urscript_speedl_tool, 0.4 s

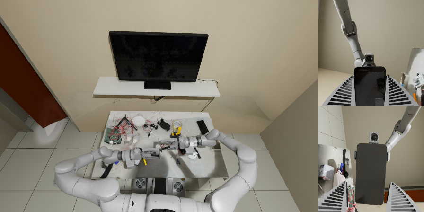R 63 979 487, -99 16 -6, -17 -98 14, 81. L 20 972 425, 99 -11 5, 12 98 -17, 61. Camera 1247, 2 75 66, 100 -3 0

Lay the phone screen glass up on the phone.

speedl(in_tool([0.005, 0.005, 0.006, -0.03, 0.00, 0.01]), a=5) # right
rq_move(81) # right
speedl(in_tool([0.000, -0.001, 0.001, 0.00, 0.00, 0.00]), a=5) # left
rq_move(146) # left
